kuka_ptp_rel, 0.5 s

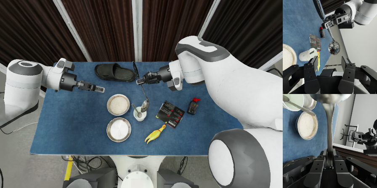R joints -14 21 15 -119 64 107 81, 527 -37 216, -14 90 -41, -18 38 91, 10. L joints -8 7 23 -131 -63 91 25, 457 141 269, -9 -93 -36, -34 -31 89, 50. Camera 194 -50 893, 37 1 -93, 3 -100 0

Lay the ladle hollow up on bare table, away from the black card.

R: PTP_REL {A1 -2.66, A2 -1.48, A3 2.51, A4 -7.13, A5 13.21, A6 -7.96, A7 -3.16}
R: GRIP(0.2)
L: PTP_REL {A1 0.25, A2 3.59, A3 -1.59, A4 -3.45, A5 -16.45, A6 -2.46, A7 -6.54}
L: GRIP(49.9)
